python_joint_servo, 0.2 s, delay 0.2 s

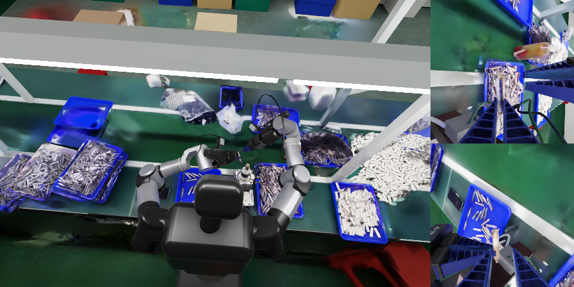R joints -82 -51 44 -46 -110 95 -101, 479 -163 262, -2 63 -78, 43 -70 -57, 28. L joints -66 32 -47 -103 52 59 1, 445 -133 236, 43 -65 -62, 5 -67 74, 10. Camera -183 -10 1378, 53 1 -85, 6 -100 3
right.servo_j([-1.429, -0.897, 0.770, -0.807, -1.924, 1.665, -1.765])
right.gripper.move(0.028)
left.servo_j([-1.146, 0.564, -0.817, -1.795, 0.912, 1.027, 0.015])
left.gripper.move(0.010)

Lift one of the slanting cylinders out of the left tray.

right.gripper.move(0.027)
left.servo_j([-1.153, 0.537, -0.829, -1.746, 0.903, 1.008, 0.030])
left.gripper.move(0.000)
